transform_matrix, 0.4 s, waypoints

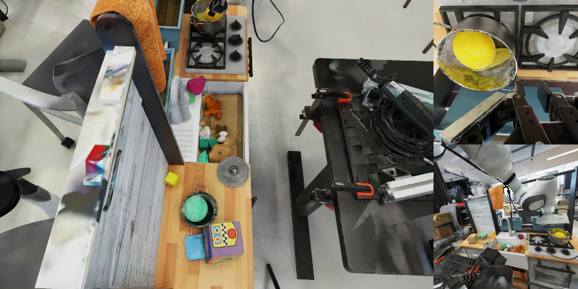R 673 -442 155, 43 -7 -90, 0 100 -8, 24. Camera 600 366 775, 4 -45 -89, -100 -7 0
matrix: -0.902 -0.005 0.432 0.673 -0.038 0.997 -0.068 -0.442 -0.431 -0.078 -0.899 0.155; gripper: 0.024

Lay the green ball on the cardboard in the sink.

matrix: -0.915 0.030 0.403 0.644 0.011 0.999 -0.050 -0.282 -0.404 -0.041 -0.914 0.161; gripper: 0.028
